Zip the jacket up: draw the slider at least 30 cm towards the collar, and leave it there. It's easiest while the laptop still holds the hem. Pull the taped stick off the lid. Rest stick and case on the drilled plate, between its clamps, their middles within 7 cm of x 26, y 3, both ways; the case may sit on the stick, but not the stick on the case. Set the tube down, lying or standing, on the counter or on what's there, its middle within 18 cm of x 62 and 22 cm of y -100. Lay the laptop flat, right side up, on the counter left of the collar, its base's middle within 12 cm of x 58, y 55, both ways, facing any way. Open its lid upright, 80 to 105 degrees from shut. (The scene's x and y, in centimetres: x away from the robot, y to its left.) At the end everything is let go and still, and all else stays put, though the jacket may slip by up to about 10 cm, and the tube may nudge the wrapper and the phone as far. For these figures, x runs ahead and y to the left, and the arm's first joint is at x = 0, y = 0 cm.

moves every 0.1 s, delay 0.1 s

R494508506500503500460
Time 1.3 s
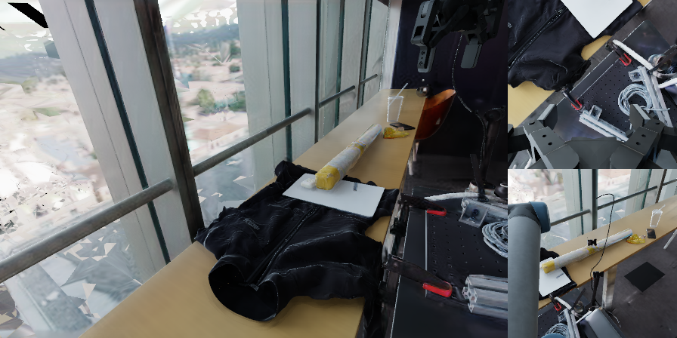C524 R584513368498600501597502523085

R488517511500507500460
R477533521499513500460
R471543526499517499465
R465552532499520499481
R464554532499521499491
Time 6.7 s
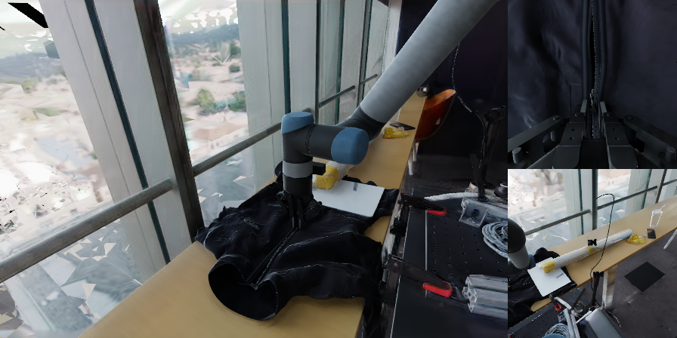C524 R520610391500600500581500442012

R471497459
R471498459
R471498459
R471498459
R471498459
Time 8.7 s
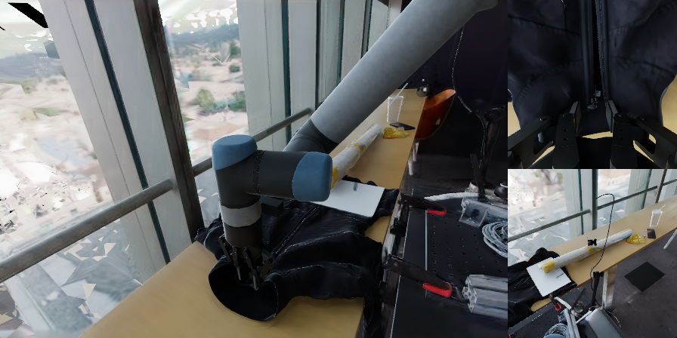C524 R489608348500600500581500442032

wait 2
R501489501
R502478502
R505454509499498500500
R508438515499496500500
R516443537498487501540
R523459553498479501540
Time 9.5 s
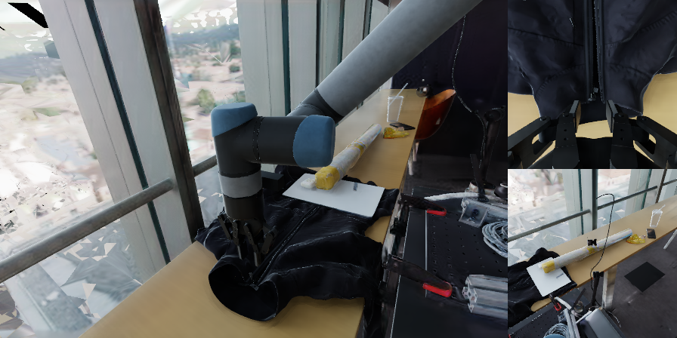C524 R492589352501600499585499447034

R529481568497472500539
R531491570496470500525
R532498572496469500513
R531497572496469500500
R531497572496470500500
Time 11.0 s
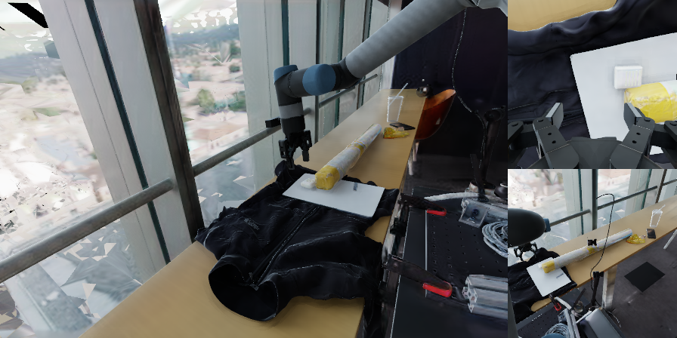C524 R534587448512599488570500572072

R521515536500497500500
R511509517
R506504508
R502501502
R502501501
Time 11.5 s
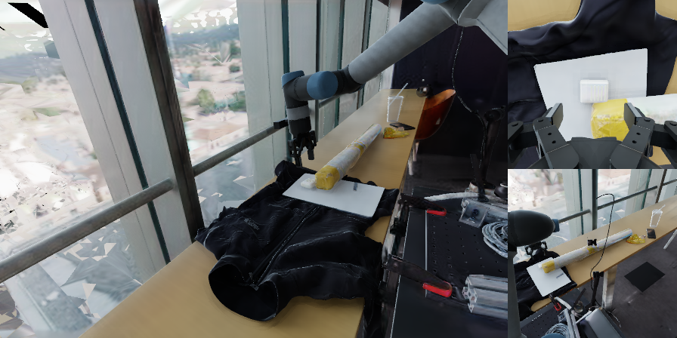C524 R539591457512599488568500574072

R501501501
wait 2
R503511499
R504522498
R506539495499501499500
R507548493
R507543493500502500500
R505531495
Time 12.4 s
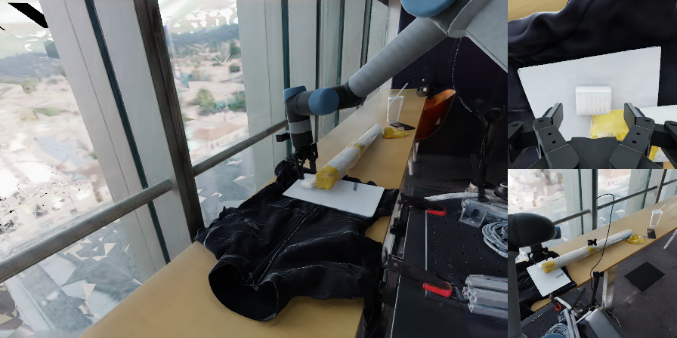C524 R542606455513598488568500573072

R503515498500501500460
R502508498499500499460
R501502499499500500460
R500501499500500500460
R500501499500500500460
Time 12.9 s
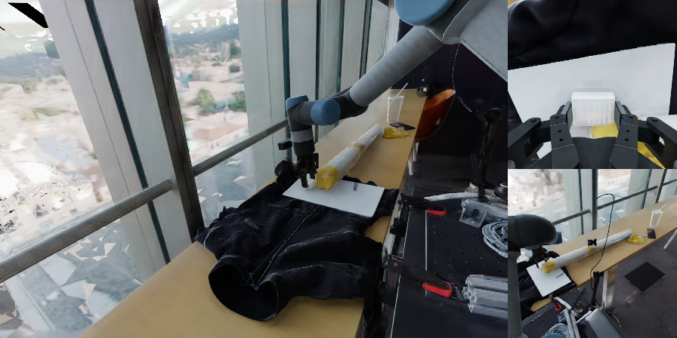C524 R542610455512598488569500572047

R500501499500500500460
R500501499500500500460
hold
R499490500
R498480501
R495456504
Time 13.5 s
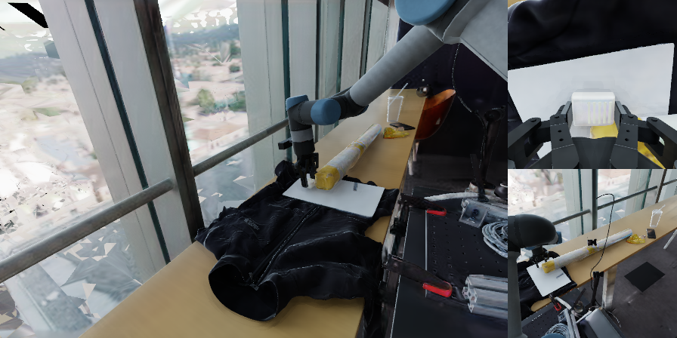C524 R542607455513598488569500572047

R492438507
R499430494
R508435478
R522458456
R530477445
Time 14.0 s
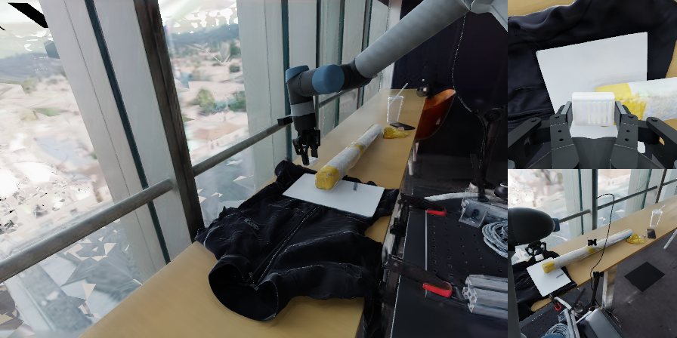C524 R545583449513598488569500572047

R536492437
R536493438
R537495438
R537495438
R538495438
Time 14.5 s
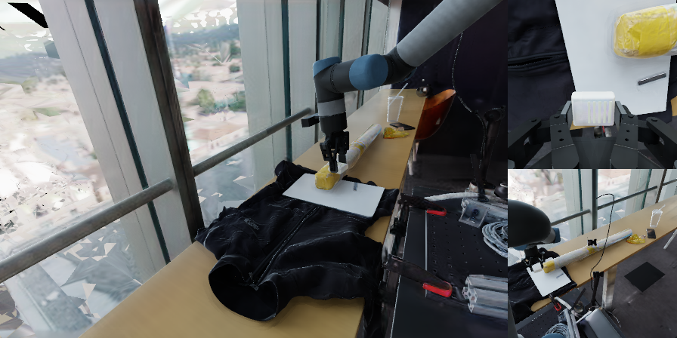C524 R562582419513598487569500572047

R538495438
R538496438
R537496438
R537497439
R538497439
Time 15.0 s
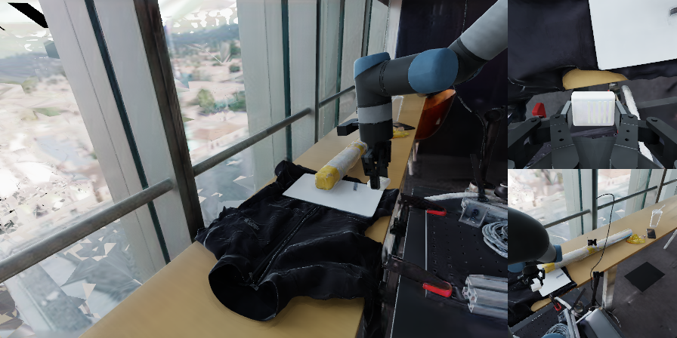C524 R580581390513598487569500572047

R538497439
R538497438
R535504442
R533511446
R521529466
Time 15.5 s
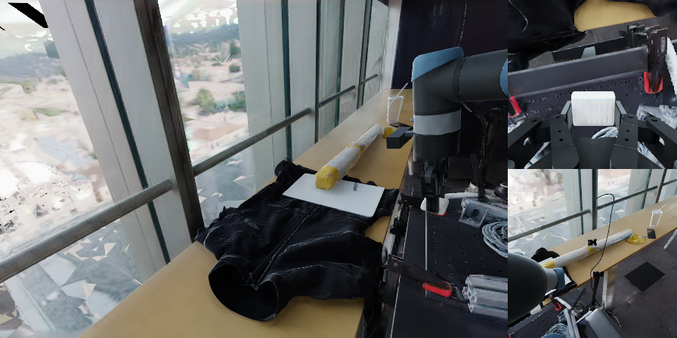C524 R596583362513598488569500572047

R511542484
R502539497
R501525499
R500510500
R500504500
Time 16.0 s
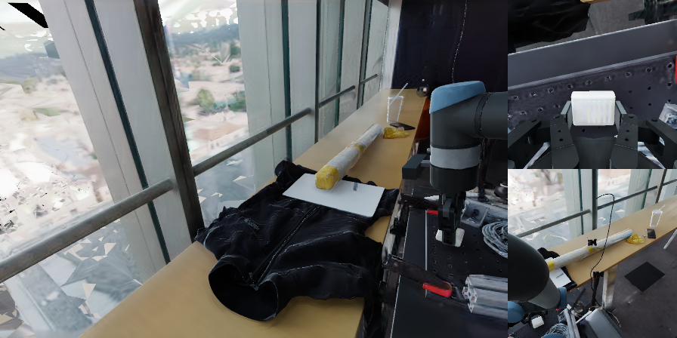C524 R599597358513598488569500572047

R500500500500500500519
R500500500500500500519
R500500500500500500519
R500500500500500500513
hold
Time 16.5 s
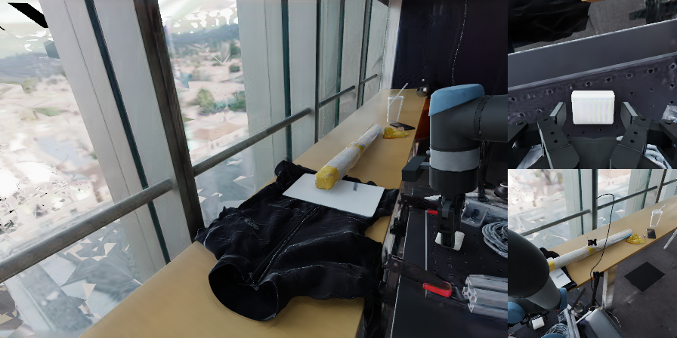C524 R599597358513598488569500572066

hold
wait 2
R499489501
R498478502
R488460514505506501519
R479451525510512501519
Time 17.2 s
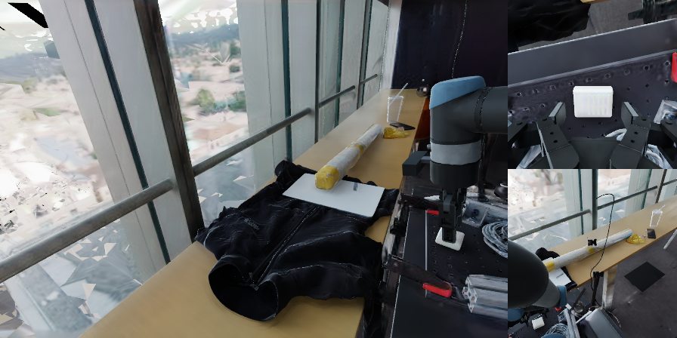C524 R598590359513599488570499571068

R469462541517521502517
R465481548520526502500
R463497553523530503500
R462498553523531503500
R463499552523531503500
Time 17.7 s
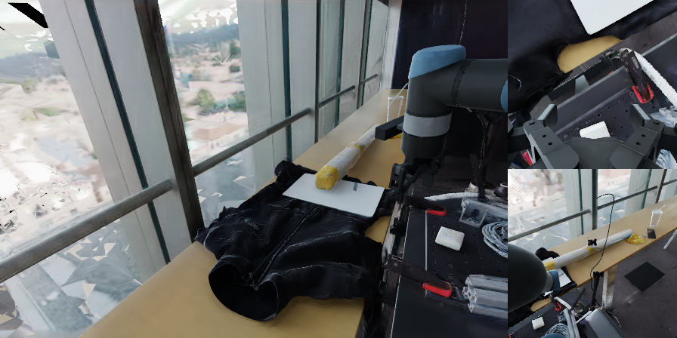C524 R583580380510598515593485535085

R462499552522530502500
R463499552523530502500
R463499552523530502500
R463499552523531503500
R463499552522530503500
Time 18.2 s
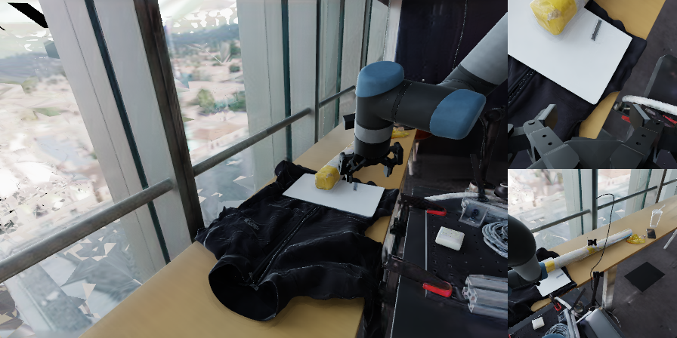C524 R566580404521588543597486481085

R463503555522529502500
R464507558521527502500
R469519561515520501500
R475528561509513501500
R484529547503505500500
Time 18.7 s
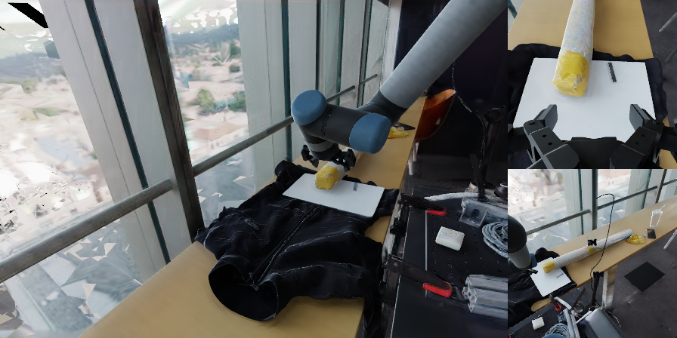C524 R552585431537575555583499445085

R490523533
R496511515
R499505507
hold
hold
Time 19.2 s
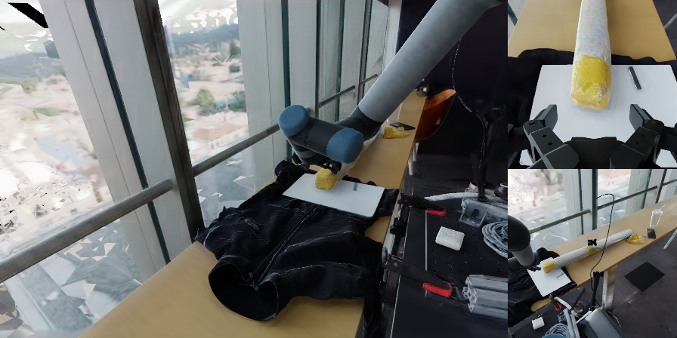C524 R549590439538574555582500443085

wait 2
R503508506
R506514511
R512526520500502500500
R515532524
R515532524
R513526519
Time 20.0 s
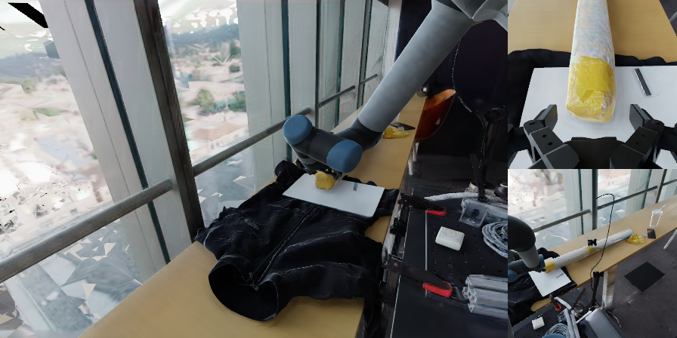C524 R554601447539574554581500442085

R510519514
R508517512
R504510507500501500460
R502505504500501500460
R500501501500500500460
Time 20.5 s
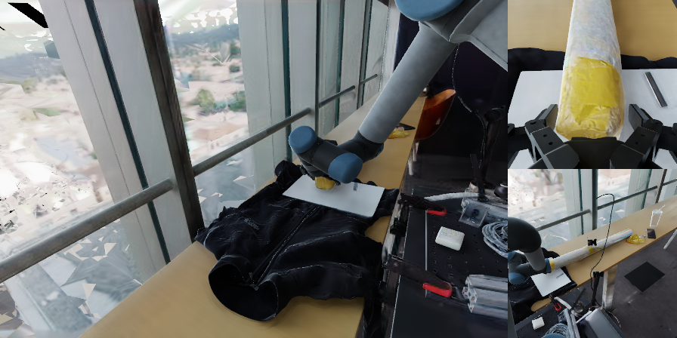C524 R557607452539574554581500441067

R500500501500500500460
R500501500500500500460
R500501500500500500460
R500501500500500500460
R501501499500500500460
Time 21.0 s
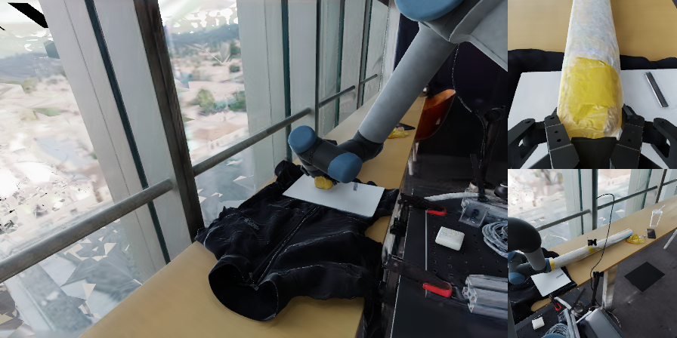C524 R557607452539574554581500442055

hold
hold
hold
hold
R504498506
R508495512
